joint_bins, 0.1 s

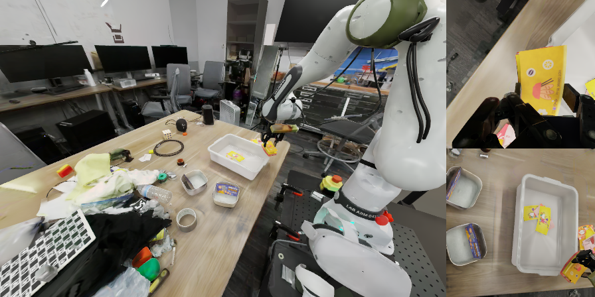R joints -9 16 -28 -140 16 153 3, 371 -304 139, 0 2 -100, 81 58 1, 57. Camera 276 507 657, 37 -72 -59, -87 -48 3

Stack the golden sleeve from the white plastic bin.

127 129 129 129 129 128 128 140
